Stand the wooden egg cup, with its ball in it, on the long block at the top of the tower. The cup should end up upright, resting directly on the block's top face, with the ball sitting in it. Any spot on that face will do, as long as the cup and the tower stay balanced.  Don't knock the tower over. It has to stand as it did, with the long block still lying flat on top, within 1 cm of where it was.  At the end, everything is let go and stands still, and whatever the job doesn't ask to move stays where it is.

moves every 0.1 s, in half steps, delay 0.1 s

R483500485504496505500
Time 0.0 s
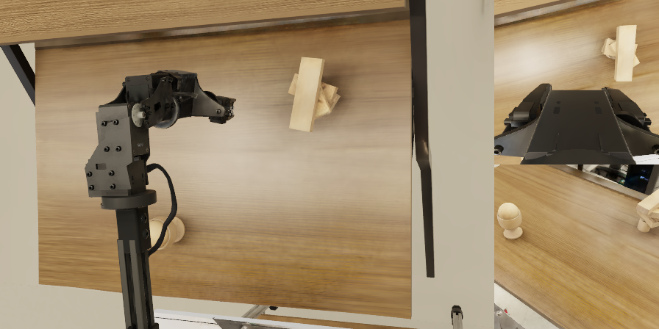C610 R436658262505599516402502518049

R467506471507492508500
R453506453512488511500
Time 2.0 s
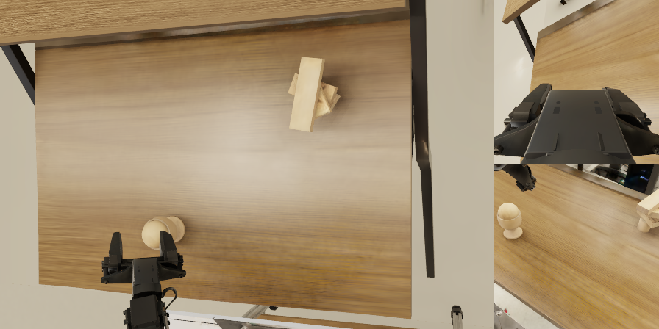C610 R409666218457556571419442496049

R481548434520496520500
R483540448512494514500
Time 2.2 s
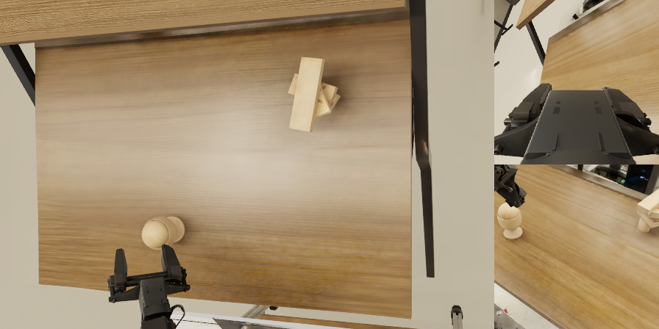C610 R408670213454545577424436492049

R483550455507492498500
R488562459509496487500
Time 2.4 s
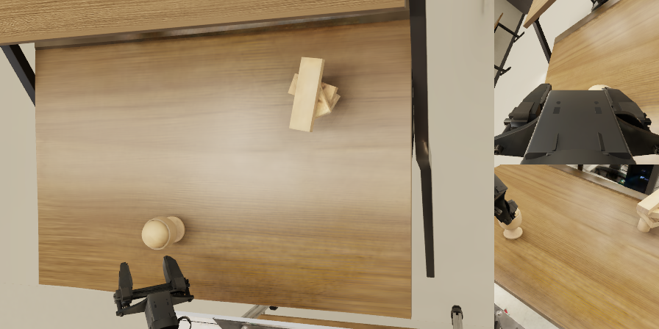C610 R407673209452538579427432489049

R486568458506492482500
R484564464504486471500
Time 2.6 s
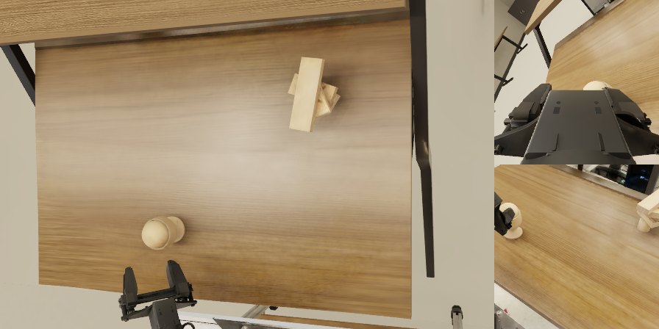C610 R406677207455535582426434488049

R489560477508490462500
R495554484511494458500
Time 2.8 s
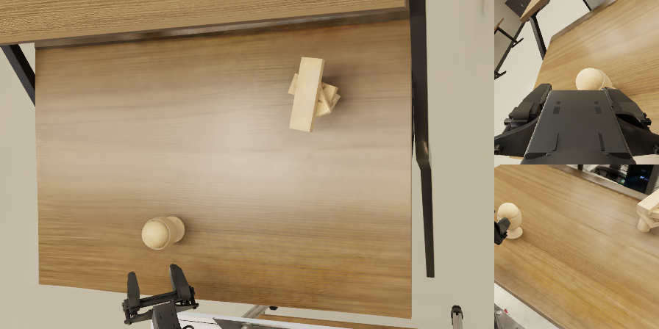C610 R405682205457536583421441484049

R498552486512494457500
R497542490515494459500
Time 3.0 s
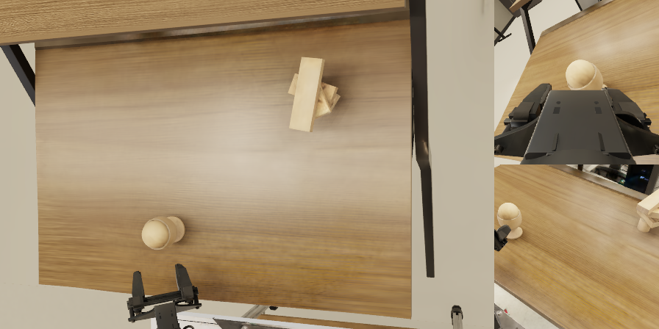C610 R405686204462538585414452483049

R496540495515494459500
R494534498517494463500
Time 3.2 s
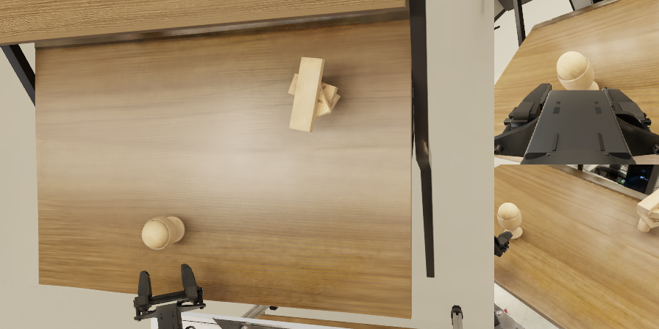C610 R405690204467538587409464481049

R498530499516496467500
R500524497513496475500
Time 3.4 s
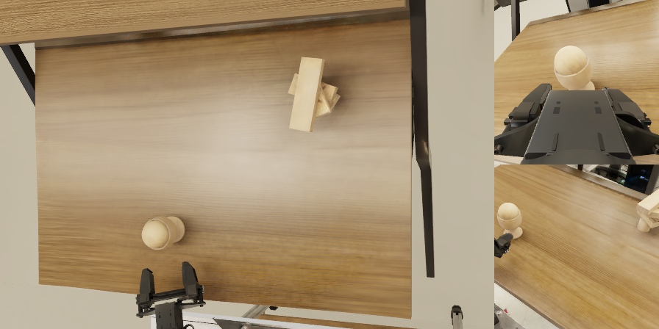C610 R405693204471536589405476479049

R498520499513496479500
R497518500513496479500
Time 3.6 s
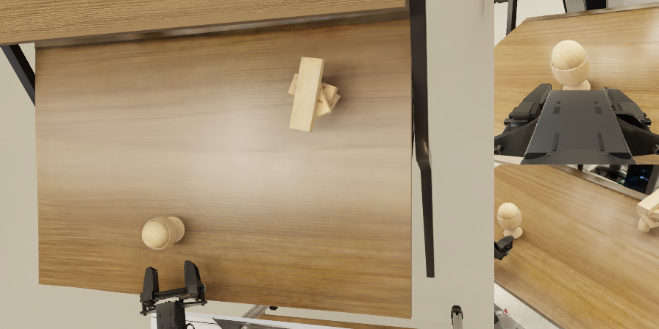C610 R405695204474534590404484478049

R497516500511498481500
R500516500510498483500
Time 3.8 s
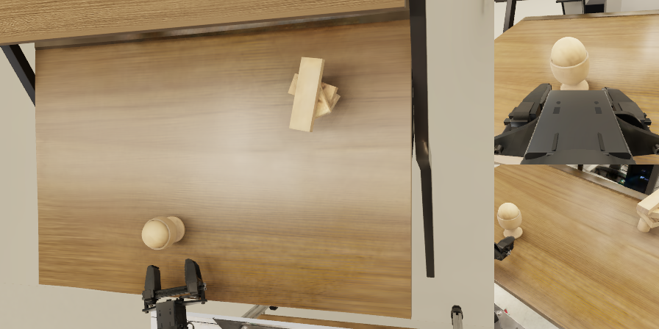C610 R405696205476532592403490478049

R500514500512496484500
R498510499508496489500
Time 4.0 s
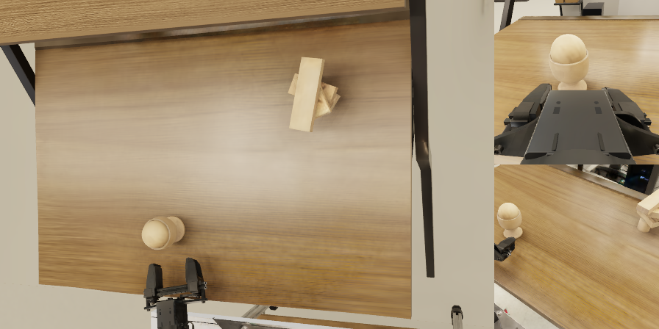C610 R405697205477529593403495478049

R498506496503496492500
R498502496
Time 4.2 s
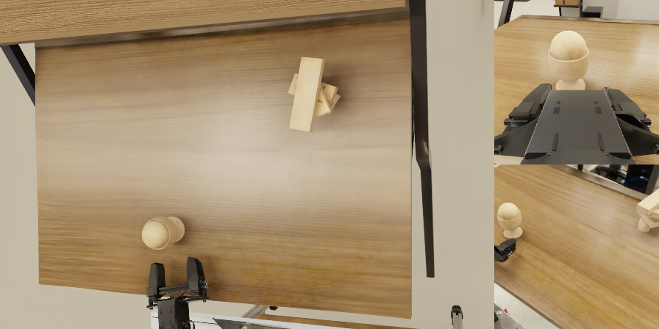C610 R405698205478528593403499478049

R498502496
hold
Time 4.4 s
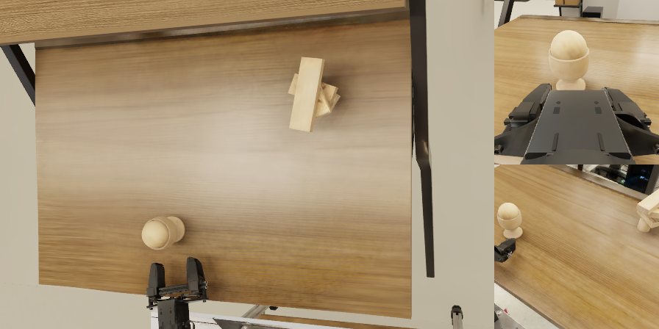C610 R405698205478528593403499477049

hold
hold
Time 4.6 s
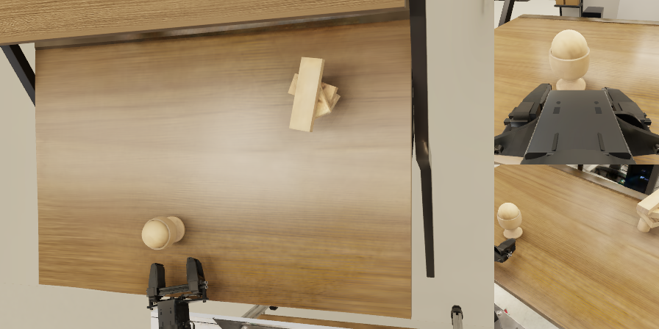C610 R405698205478528593403499477049

hold
hold
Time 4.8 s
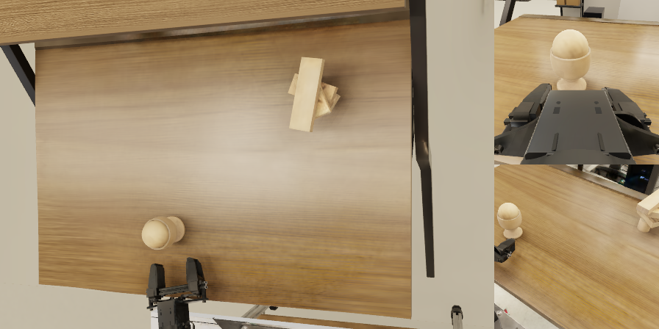C610 R405698205477528593403500476049

hold
R500506510504502501500
R501514518506504502500
R499522524509504501500
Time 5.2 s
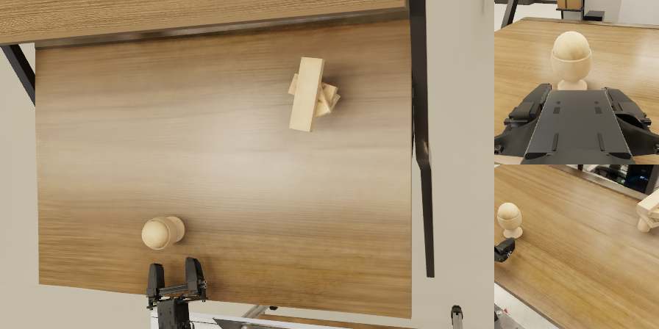C610 R405698206477525594403500476049

R497522525512502501500
R497520525510502500500
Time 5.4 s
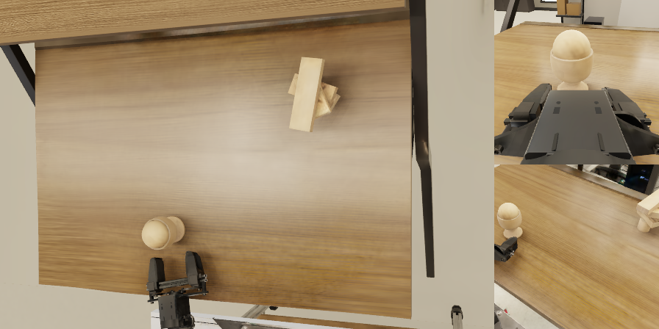C610 R404700208477520595403500476049

R498516523509502501500
R499508522506502502500
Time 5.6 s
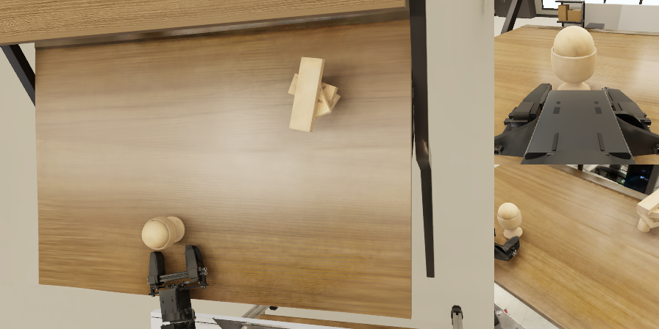C610 R403701210476516596403500476049

R499506519504502501500
R497500520
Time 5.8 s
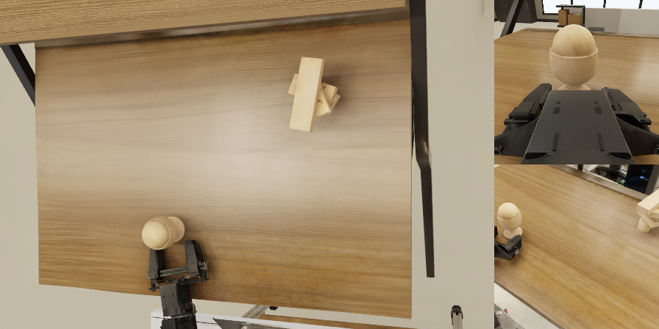C610 R402702212476514596403500476049

R496496519500502503500
R497494518
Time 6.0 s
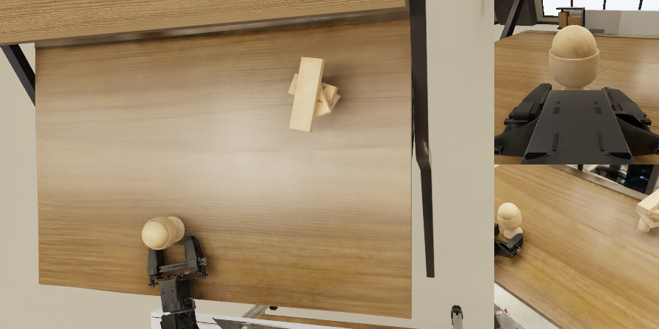C610 R402702213476513596403499476049

R497496518
R498500516
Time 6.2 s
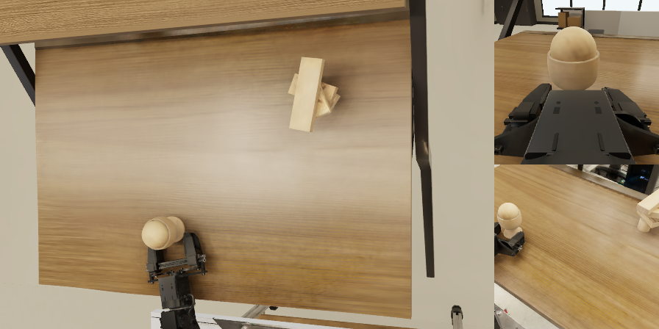C610 R402702214476513596403500476049

R501502516
R500502517
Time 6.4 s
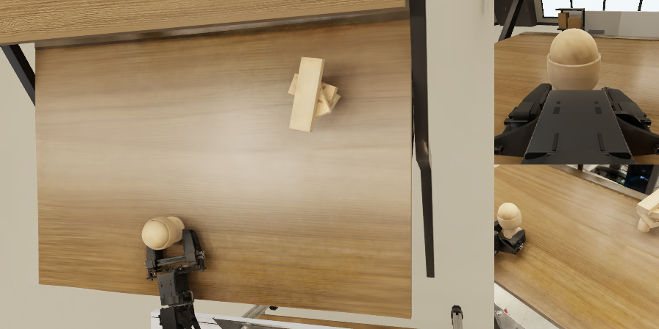C610 R401702216476513596403499476049

R500502517
R500500517497502500500
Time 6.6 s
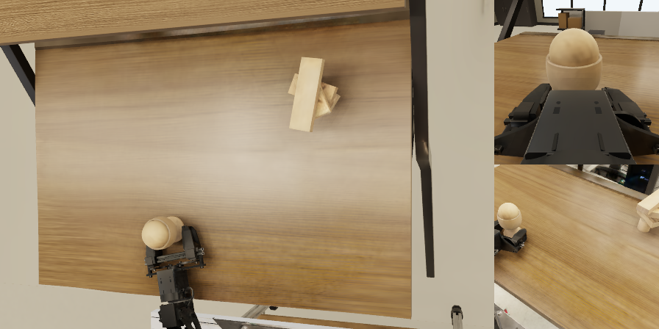C610 R401702217476513596403499476049

R497500515
R497498510
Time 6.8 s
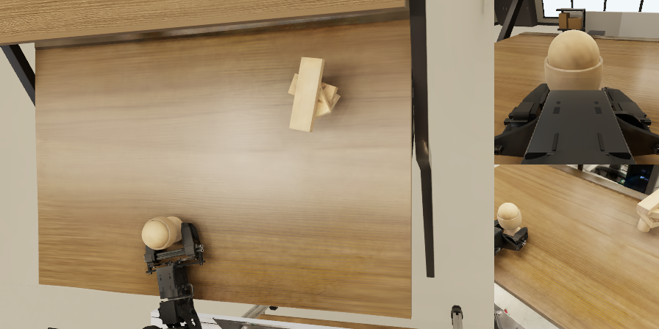C610 R401702218476512596403500476049

R498500506
R500502503
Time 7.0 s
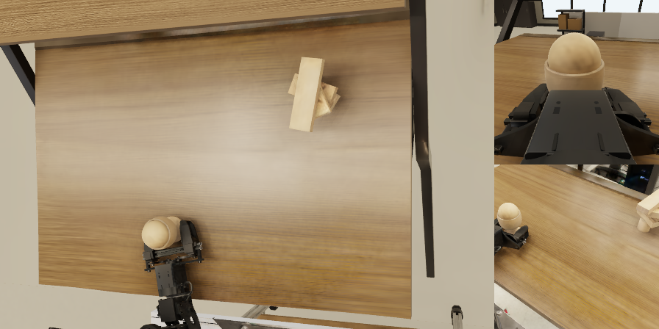C610 R400701219476512596403499476049

hold
hold
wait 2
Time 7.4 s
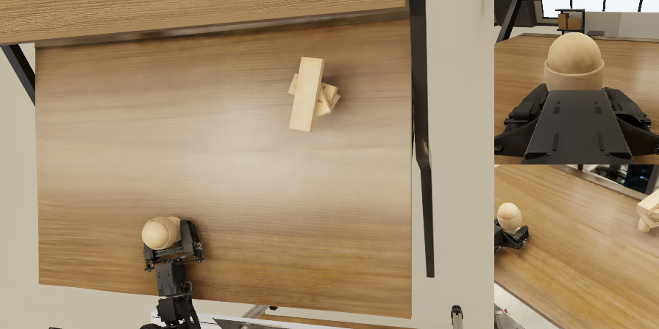C610 R400702219476513596403499476049

hold
hold
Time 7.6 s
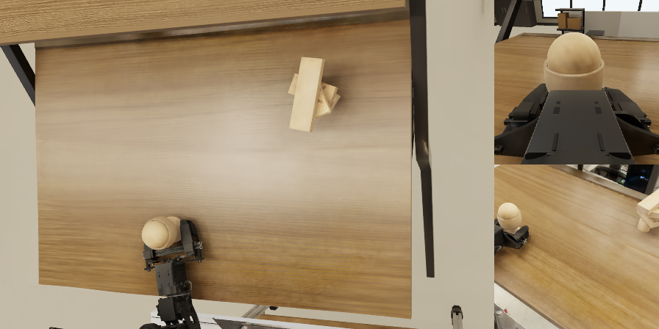C610 R400702219476513596403499476049

hold
R500500500500498500494
R500500500500498500494
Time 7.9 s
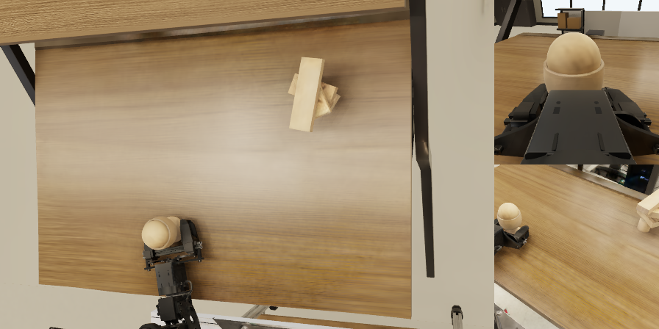C610 R400702219476513596403499476048

R502500501501500498488
R502500501500500500488
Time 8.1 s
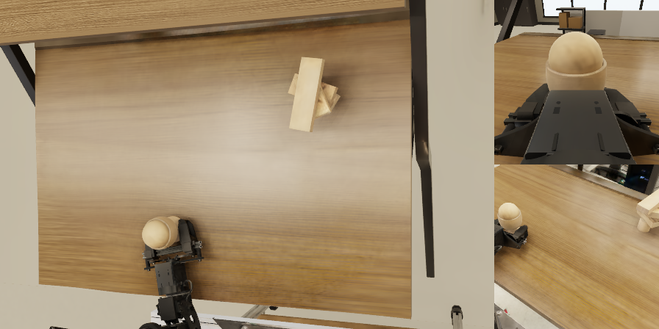C610 R400702219476513596403499476044

R500498500500500500488
R502500501501500498494
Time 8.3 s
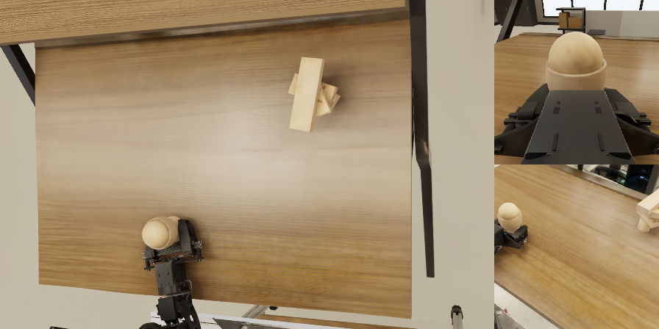C610 R400702219476513596403499476043

R500500500500500500494
R500482500500500500494
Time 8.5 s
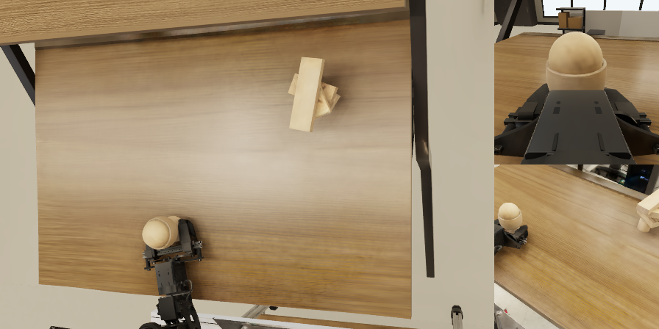C610 R400702219476513596403499476043

R502468501500500500504
R503442512500502503500
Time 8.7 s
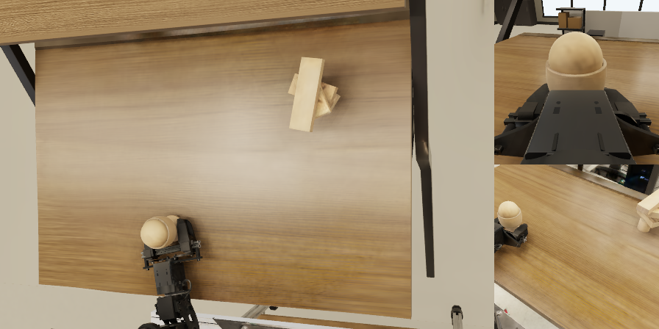C610 R400700220476513596403499476043

R509426521500504503500
R521416545504510505500
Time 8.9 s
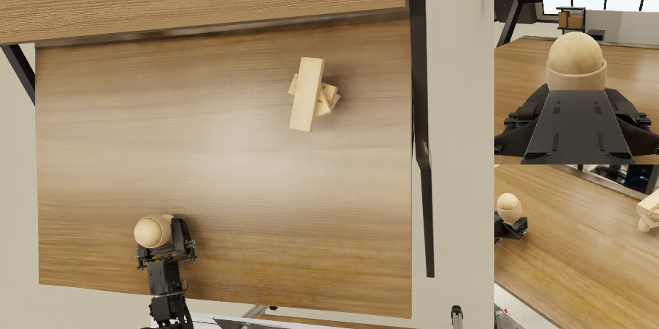C610 R400695221476515596403501476043

R531420562504514505500
R542438568504518508500
